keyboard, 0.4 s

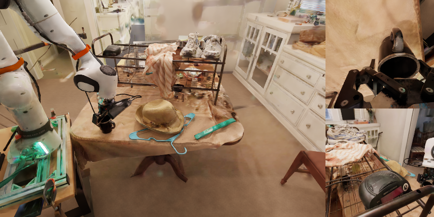R -323 611 752, -27 95 16, -50 0 -87, 89. Camera 675, 0 57 82, 100 0 0

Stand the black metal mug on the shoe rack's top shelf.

> x43
